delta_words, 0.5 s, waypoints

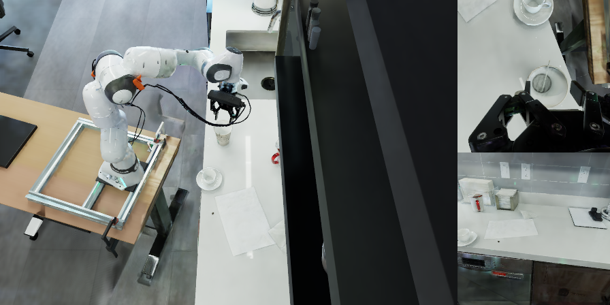R -25 1398 1079, -14 93 -33, -93 -1 37, 65. Camera 1570, 0 84 54, 100 0 0

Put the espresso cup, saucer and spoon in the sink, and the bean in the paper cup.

R left 23 down 42 near 36 tipaway 1 cw 3 tipright 1 close 37
